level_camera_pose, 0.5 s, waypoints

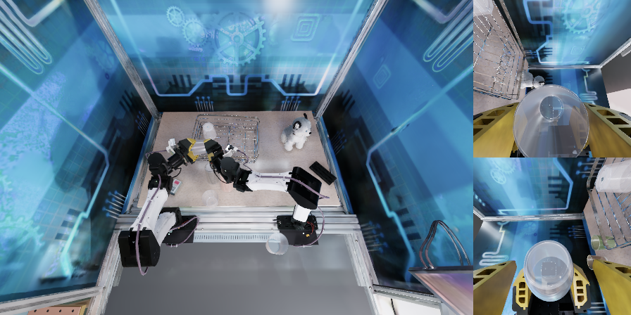R -136 680 452, -60 1 80, 0 100 -1, 91. L -191 675 456, 71 -1 70, -1 -100 -1, 71. Camera 953, 0 86 51, 100 0 0
R466670363440501580500600499091 L452669364571499570499400499071

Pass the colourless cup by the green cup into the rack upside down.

R465668363441500581499600499093 L452668364571500571499400500030
